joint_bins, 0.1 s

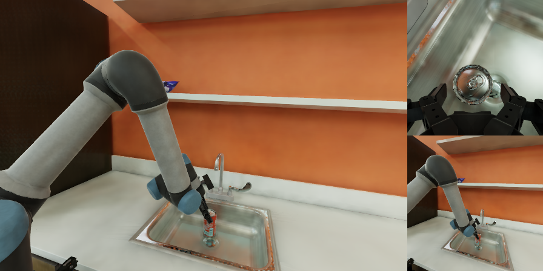R joints -211 -51 119 -183 -104 28, 553 -243 -15, 21 -41 -89, -88 -47 0, 78. Camera -131 -408 459, 95 28 -17, 29 -95 5

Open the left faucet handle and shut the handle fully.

129 125 129 130 128 129 234
